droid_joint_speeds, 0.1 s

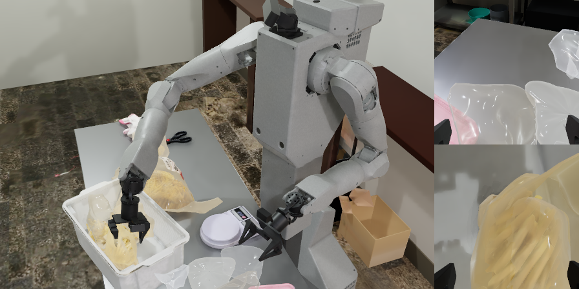R joints -56 -32 75 74 -9 -44 42, 700 -85 115, 28 22 -94, 94 -26 22, 83. L joints -30 3 4 -126 3 27 1, 448 252 183, 93 1 -37, 1 -100 -1, 89. Torso joints -135. Base. Head -42 63. Camera 1209 1013 1315, -52 -64 -56, -77 63 0

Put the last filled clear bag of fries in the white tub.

[-0.09, -0.44, -0.19, 0.49, -0.19, -0.08, 0.18, 0.07, 0.00, 0.00, 0.00, 0.00, 0.00, 0.00, 0.00, 0.01, 0.000, 0.000, 0.000, 0.00, 0.00, 0.00]
